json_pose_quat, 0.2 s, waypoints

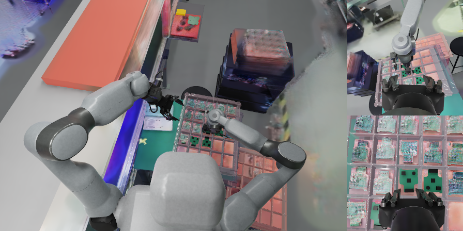R 509 -208 58, 20 -1 -98, -9 -100 -1, 44. L 445 -23 398, 7 -65 -76, -92 25 -30, 74. Camera -49 -9 1244, 49 2 -87, 7 -100 2
{"right": {"position": [0.509, -0.208, 0.058], "rotation": [0.000, 0.994, -0.047, 0.101], "gripper": 0.044}, "left": {"position": [0.445, -0.023, 0.398], "rotation": [0.165, 0.530, -0.773, 0.307], "gripper": 0.074}}

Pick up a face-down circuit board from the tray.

{"right": {"position": [0.510, -0.209, 0.057], "rotation": [0.006, 0.994, -0.046, 0.102], "gripper": 0.000}, "left": {"position": [0.445, -0.023, 0.397], "rotation": [0.166, 0.530, -0.773, 0.307]}}
